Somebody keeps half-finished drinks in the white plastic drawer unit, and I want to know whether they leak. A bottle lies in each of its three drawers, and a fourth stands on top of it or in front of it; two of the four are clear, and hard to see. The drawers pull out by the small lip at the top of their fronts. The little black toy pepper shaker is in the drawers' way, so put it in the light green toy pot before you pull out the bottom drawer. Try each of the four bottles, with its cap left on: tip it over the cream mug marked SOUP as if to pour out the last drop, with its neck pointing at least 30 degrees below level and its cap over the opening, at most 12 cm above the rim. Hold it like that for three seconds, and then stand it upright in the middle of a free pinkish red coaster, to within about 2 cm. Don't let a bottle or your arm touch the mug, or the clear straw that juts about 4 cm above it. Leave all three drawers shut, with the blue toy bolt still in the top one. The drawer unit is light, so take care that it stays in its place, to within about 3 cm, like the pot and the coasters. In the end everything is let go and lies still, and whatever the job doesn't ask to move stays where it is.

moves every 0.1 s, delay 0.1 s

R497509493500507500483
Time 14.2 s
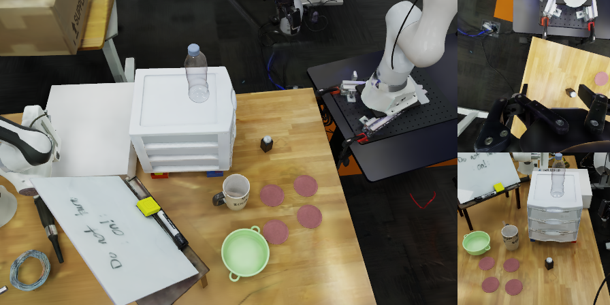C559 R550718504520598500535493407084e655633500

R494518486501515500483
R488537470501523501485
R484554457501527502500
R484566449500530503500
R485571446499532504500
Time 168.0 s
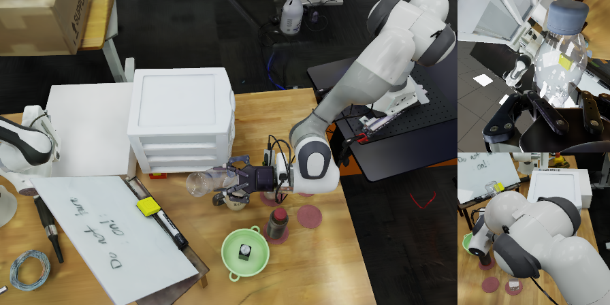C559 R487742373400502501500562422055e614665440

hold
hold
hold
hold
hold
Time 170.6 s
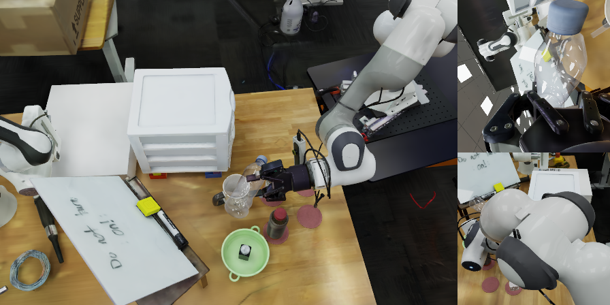C559 R515741366402513486516595473055e627652447

R579506502540485499490
R574507505539485499490
R565510508539486499490
R559512510539486500490
R551516512539486501490
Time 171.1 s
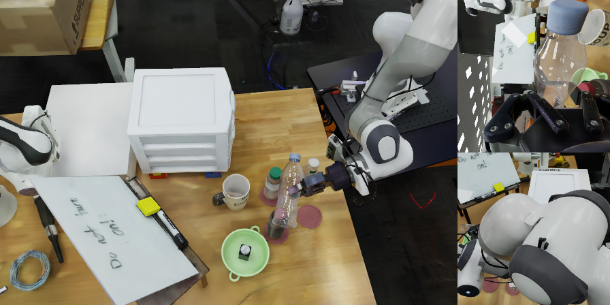C559 R543747363407525474519595525055e636645454

R545519512539486501490
R537522513539486501490
R532525513539486502490
R525528513539486503490
R521531513539487503490
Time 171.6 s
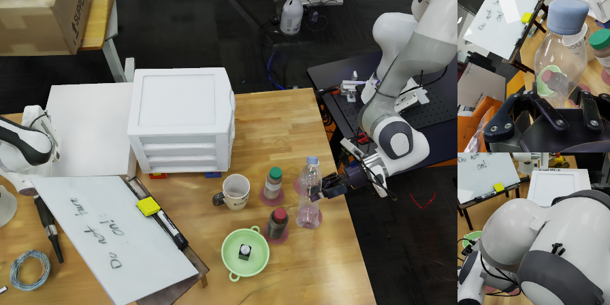C559 R559758367412539472508570571055e639643456

R516535511539488503490
R513540509540489503490
R508543506540491504490
R505545503539492504490
R501541498532494504490
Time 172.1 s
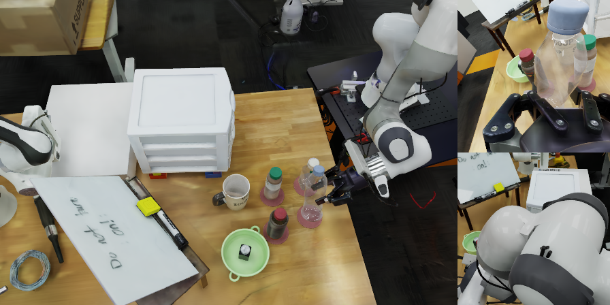C559 R566772373415549480494527596055e639645452

R497536494526496505490
R496531493516499505490
R495527492509500504490
R496522493505501503490
R496517493503502503490
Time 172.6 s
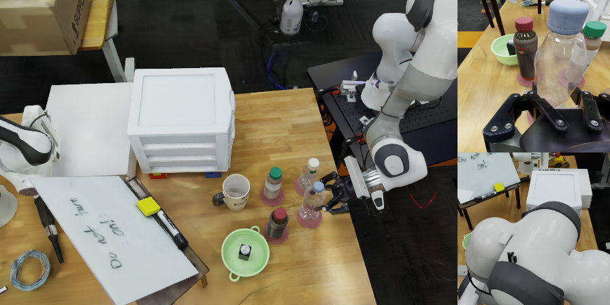C559 R567786374415552488487502599055e637652443

R496509493502502503490
R496503493501502503490
R496499494500502503490
R497499494500502503490
R497499495500502502490
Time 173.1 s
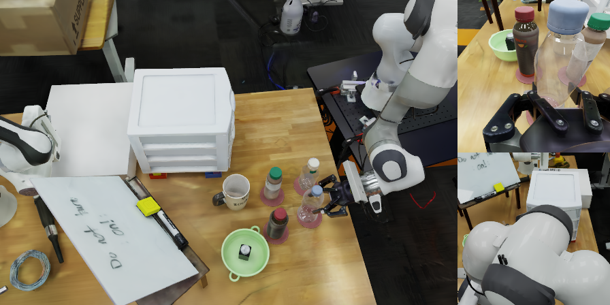C559 R566790373415551489487500599055e636655439

R497499495500502502490
R498499496
R499500498
R499500499
hold
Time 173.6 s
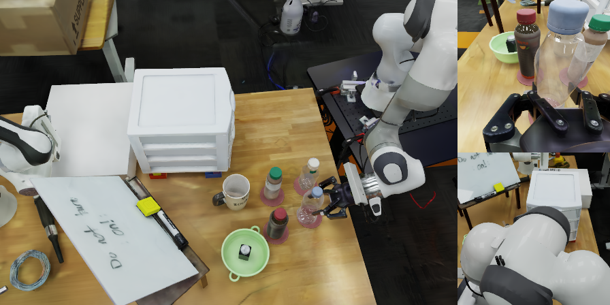C559 R566789372414550490489500599055e636656438

hold
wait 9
R501496500
R501493500
R503492500
R506492501
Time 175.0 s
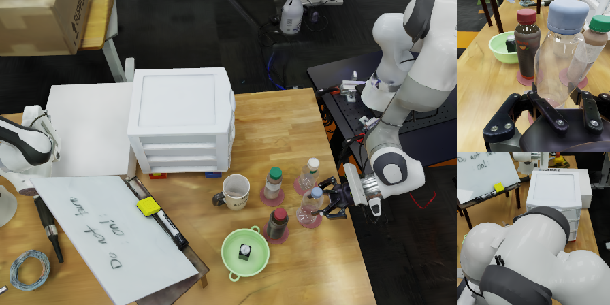C559 R565789372414550491489500599055e636656438

R509494501
R510496502
R509499504
R507500505
R505501506
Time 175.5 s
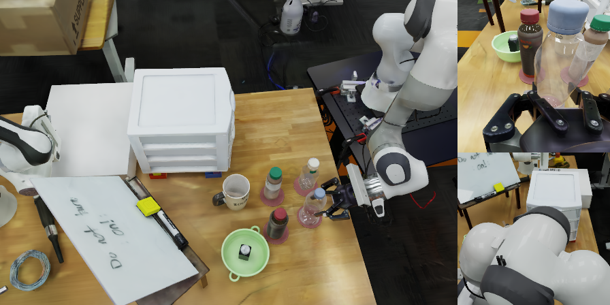C559 R568789371414550490489500599055e636656439

R504502505
R503501504
R502501504
R502501504
R502500504
R502500504
R502500503
R502500503
R502500501
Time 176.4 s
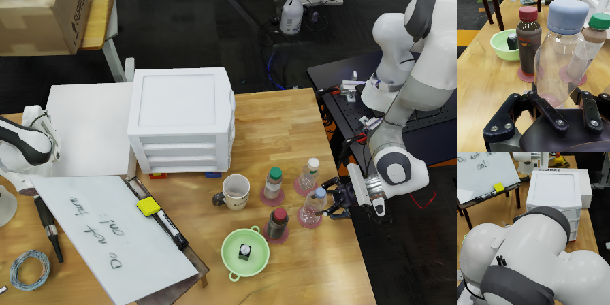C559 R568789372414550491489499599055e636656439

hold
hold
hold
hold
hold
